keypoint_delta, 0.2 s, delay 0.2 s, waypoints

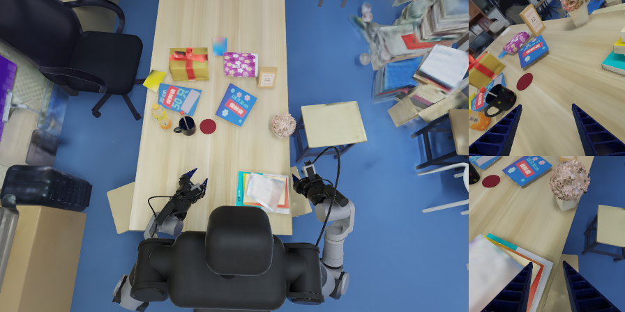R 285 1160 285, -29 67 68, 93 4 36, 43. L -147 1224 295, 46 36 81, 64 50 -59, 69. Camera 1370, 0 95 30, 100 0 0

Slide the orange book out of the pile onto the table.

R534520479514511490450509474 L552540479505487494567473470
